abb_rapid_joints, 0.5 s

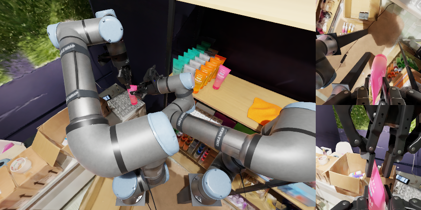R joints -44 -86 -120 -3 118 -14, 412 193 580, 22 88 -43, 97 -24 -1, 28. L joints -69 -90 -72 -124 87 -63, 420 212 616, -24 -16 -96, 97 -13 -22, 26. Camera -92 57 1097, 62 0 -78, 0 -100 0
T_ROB_R: MoveAbsJ [-44.4,-85.5,-120.3,-3.4,117.5,-14.3], vmax, fine, tool0;
T_ROB_R: g_MoveTo 28.2;
T_ROB_L: MoveAbsJ [-69.2,-90.1,-72.2,-124.4,86.7,-62.5], vmax, fine, tool0;
T_ROB_L: g_MoveTo 25.8;

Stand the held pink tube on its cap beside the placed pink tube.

T_ROB_R: MoveAbsJ [-50.9,-78.2,-124.0,-9.2,122.4,-18.1], vmax, fine, tool0;
T_ROB_R: g_MoveTo 0.2;
T_ROB_L: MoveAbsJ [-64.4,-90.6,-71.6,-125.2,89.8,-56.9], vmax, fine, tool0;
T_ROB_L: g_MoveTo 10.9;
